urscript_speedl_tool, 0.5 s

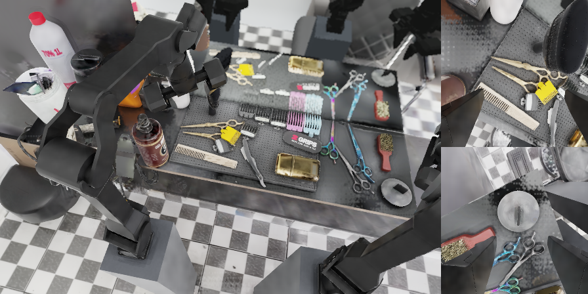R 474 584 291, 0 100 0, -60 0 -80, 51. L -67 538 470, 10 96 27, 92 -19 34, 79. Camera 709, 1 85 52, 100 -1 0

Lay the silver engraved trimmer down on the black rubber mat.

speedl(in_tool([0.000, 0.000, 0.000, 0.00, 0.00, 0.00]), a=5) # right
rq_move(106) # right
speedl(in_tool([0.165, -0.250, 0.013, 0.01, 0.31, 1.05]), a=5) # left
rq_move(46) # left
